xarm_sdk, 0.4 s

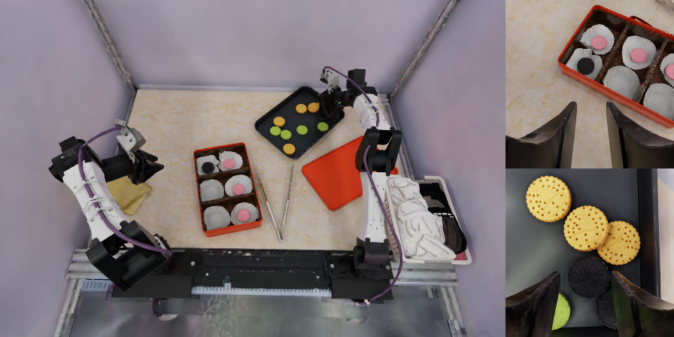R 624 -254 47, 52 48 -71, 67 -74 -2, 51. L 236 313 253, 62 -69 -38, -75 -67 -1, 29. Camera -149 42 932, 48 0 -88, 2 -100 1
right.set_servo_cartesian([624.0, -254.5, 46.9, -178.5, -45.1, 41.0])
right.set_gripper_position(513)
left.set_servo_cartesian([235.9, 313.3, 252.6, -178.6, -67.3, -49.5])
left.set_gripper_position(293)

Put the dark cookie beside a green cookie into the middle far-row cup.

right.set_servo_cartesian([625.2, -256.8, 27.4, -178.8, -45.0, 41.0])
right.set_gripper_position(508)
left.set_servo_cartesian([235.9, 313.2, 252.5, -178.7, -67.5, -49.5])
left.set_gripper_position(304)
